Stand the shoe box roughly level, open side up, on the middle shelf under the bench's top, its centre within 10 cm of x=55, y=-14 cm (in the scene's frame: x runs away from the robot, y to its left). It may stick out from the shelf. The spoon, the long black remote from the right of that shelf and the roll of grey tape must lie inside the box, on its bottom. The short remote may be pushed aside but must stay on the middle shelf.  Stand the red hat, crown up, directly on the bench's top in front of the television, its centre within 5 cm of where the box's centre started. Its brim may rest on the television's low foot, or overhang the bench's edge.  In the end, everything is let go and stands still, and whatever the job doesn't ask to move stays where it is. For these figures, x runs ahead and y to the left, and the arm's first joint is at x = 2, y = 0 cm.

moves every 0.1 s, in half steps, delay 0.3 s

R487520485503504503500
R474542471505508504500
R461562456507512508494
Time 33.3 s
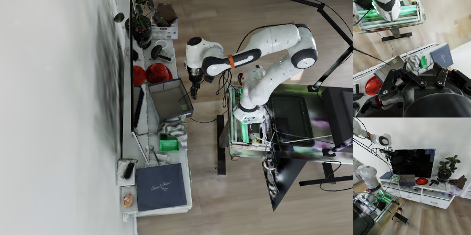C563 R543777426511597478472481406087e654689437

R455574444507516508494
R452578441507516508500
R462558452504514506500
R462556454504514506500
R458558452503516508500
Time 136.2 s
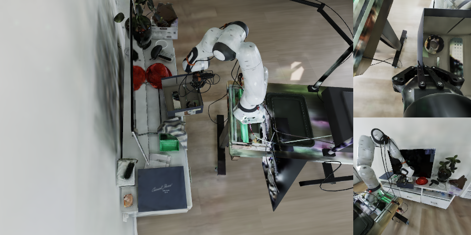C563 R557865490508590457402500481003e581706462

R560490536504508506497
R570492543505508504497
R580494552505506504497
R583494560505502504497
R583496564505500502497
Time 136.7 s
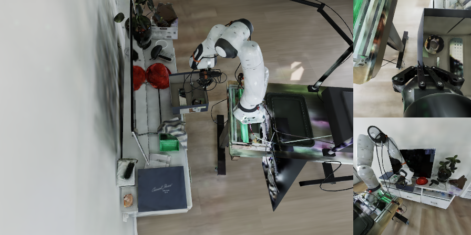C563 R570864494506589456401501489003e585704464

R559498549505498502497
R557506548
R560514552504496500497
R560520552
R549548547503494497497
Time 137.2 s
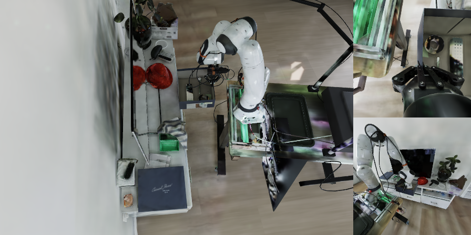C563 R584864503505590457400502493003e588704469

R530576540503494497497
R516574533503494497497
R502592525503496497497
R496604523
R495594522
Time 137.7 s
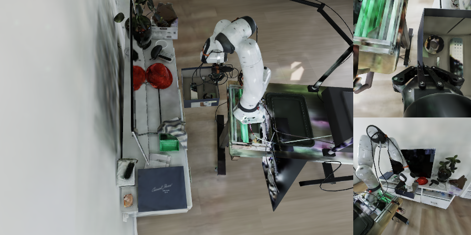C563 R592867508506590456400503493003e587707473

R496600523504496500497
R497606521
R495594520
R496600518
R499606517504498502497
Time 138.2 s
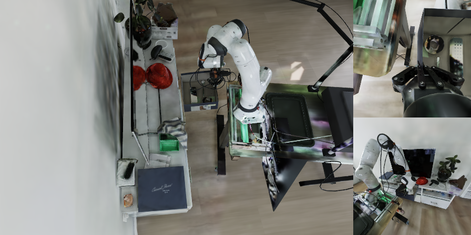C563 R592881508510589456401507492003e579719480

R499594517
R500602515504500502497
R499608513504500500497
R499596513
R494602508
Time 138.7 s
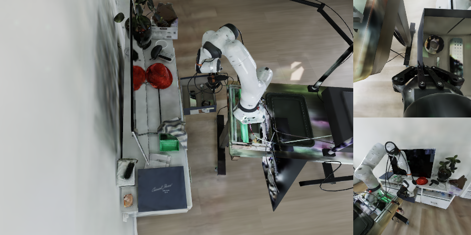C563 R591895509511589457401508491003e574731486

R489606506
R473598501504500506497
R460590497503500508497
R453578492503500508497
R449570488502502510497
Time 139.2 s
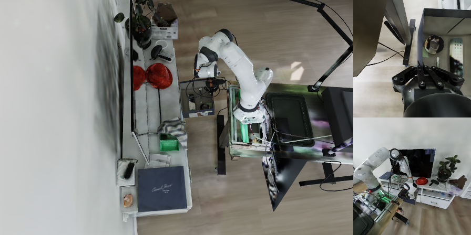C563 R589909509513589457401510491003e571744489

R451566487503502508497e501552516
R456564485503504508497
R455560482502504505497
R455556479502504505497
R445546477503504503497
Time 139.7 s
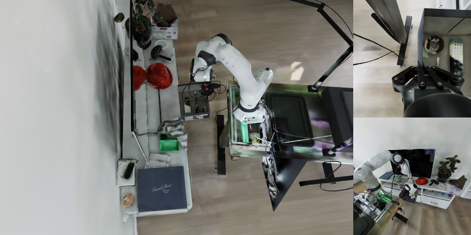C563 R579919507510590457401506489003e568752490

R434538472503504503497
R426532469
R424530465
R422530464
R424528463502504501497
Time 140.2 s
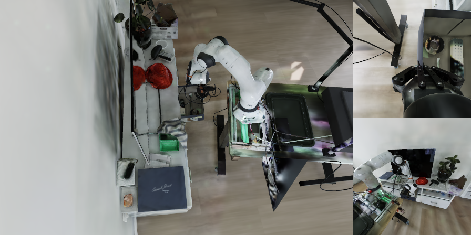C563 R568924503507590457401503489004e567756489

R425528462
R431528464499504502497
R452526471
R461526475
R467524476499504502497
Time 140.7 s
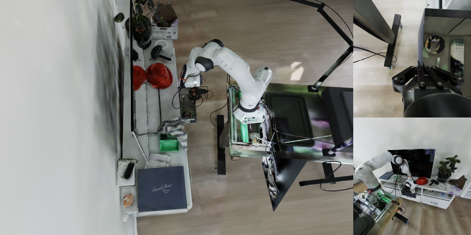C563 R552925498506591458401502489004e563757484

R471524478
R472522479
R476522480
R480522482497504503497
R484522482
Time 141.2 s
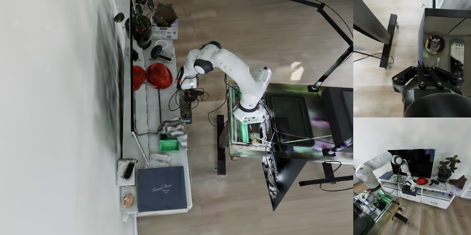C563 R543925495505591459401500489003e561758481

R484524482497504503497
R484524482498504504497
R487522481498504504497
R492522483
R497520488
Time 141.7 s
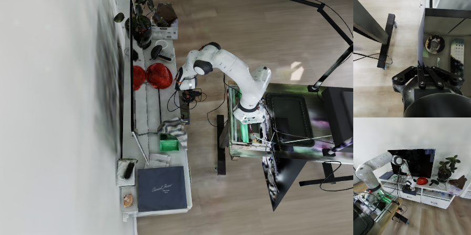C563 R539926494504591459401499489003e560759480

R501520489
R500520491
R500520491
R500520491
R500516496
